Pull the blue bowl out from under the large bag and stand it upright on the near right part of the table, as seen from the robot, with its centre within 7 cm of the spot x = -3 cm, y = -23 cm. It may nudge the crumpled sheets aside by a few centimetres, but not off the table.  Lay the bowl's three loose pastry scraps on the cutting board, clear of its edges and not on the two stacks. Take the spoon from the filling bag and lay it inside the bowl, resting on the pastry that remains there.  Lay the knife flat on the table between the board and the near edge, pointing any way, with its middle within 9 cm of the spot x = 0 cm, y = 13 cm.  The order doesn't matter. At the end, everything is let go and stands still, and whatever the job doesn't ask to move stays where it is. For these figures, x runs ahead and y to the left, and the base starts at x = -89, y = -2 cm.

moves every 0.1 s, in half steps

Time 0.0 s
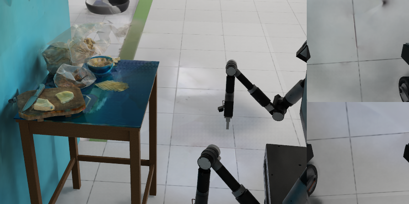C528 R598825784502600500517500599082e662809785 L544817581497600499516501599082e609801563 E504520

E658629
R499496504 E658630
R498496504 L498500496 E611583
R500496502 E540521
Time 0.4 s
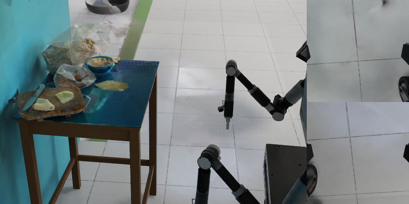C528 R598825784502600500517500599082e662809785 L544817581497600499516501599082e609801563 E530543

E507502
hold
R500486500e500486500 L500486500e500486500
R500472500e500472500 L500472500e500472500
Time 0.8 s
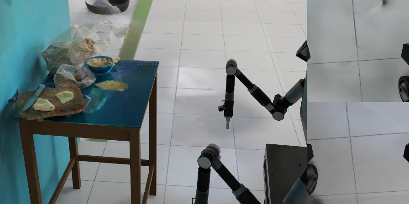C528 R598823784502600500517500599082e662807785 L544816581497600499516501599082e609800563 E531543

R500464500e500464500 L500464500e500464500
R500464500e500464500 L500464500e500464500
R500464500e500464500 L500466500e500466500
R500464500e500464500 L500464500e500464500
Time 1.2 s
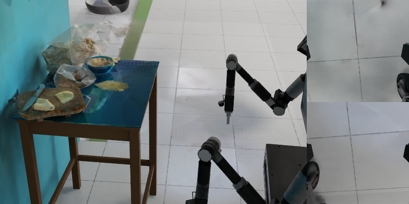C528 R598816784502600500517500599082e662800785 L544809581497600499516501599082e609793563 E531543

R500464500e500464500 L500464500e500464500
R500464500e500464500 L500464500e500466500
R500466500e500466500 L500466500e500466500
R500466500e500466500 L500466500e500466500
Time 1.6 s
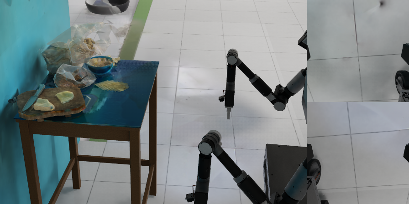C528 R598809784502600500517500599082e662794785 L543802581497600499516501599082e609786563 E531543

R500464500e500464500 L500464500e500464500
R500464500e500464500 L500464500e500464500
R500464500e500464500 L501464498e500464500
R500464500e500464500 L500464500e500464500
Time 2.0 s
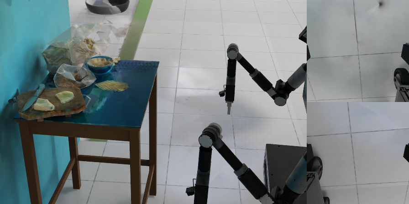C528 R598802784502600500517500599082e662786785 L543795581497600499516501599082e609779563 E531543

R500464500e500464500 L500464500e500464500
R500466500e500464500 L500464500e500464500
R500466500e500466500 L500466500e500466500
R500464500e500464500 L500466500e500464500
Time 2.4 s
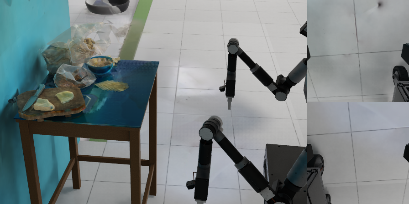C528 R598795784502600500517500599082e662779785 L543788581497600499516501599082e609772563 E531543

R500464500e500464500 L500464500e500464500
R500464500e500464500 L500464500e500464500
R500464500e500466500 L500464500e500464500
R500464500e500464500 L500464500e500464500
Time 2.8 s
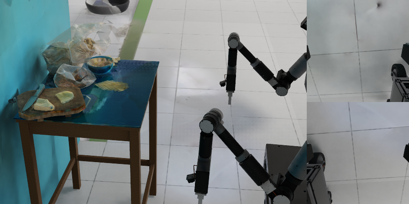C528 R598788784502600500517500599082e662772785 L543781581497600499516501599082e609765563 E531543

R500466500e500466500 L500464500e500464500
R500464500e500466500 L500466500e500466500
R500464500e500464500 L500466500e500466500
R500466500e500464500 L500464500e500464500
